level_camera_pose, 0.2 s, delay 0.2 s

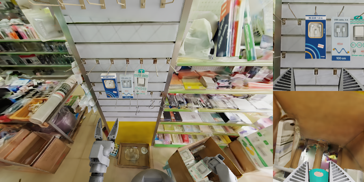R 636 1067 213, 40 89 20, 48 -2 -88, 40. L -170 507 311, 1 -12 99, 100 1 -1, 94. Camera 1901, -1 66 75, 100 1 0
R659767303540589520548498412040 L457627328501488599600501499094

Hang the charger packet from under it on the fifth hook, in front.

R660735302548577542567499426034 L457627328501488599600501499096
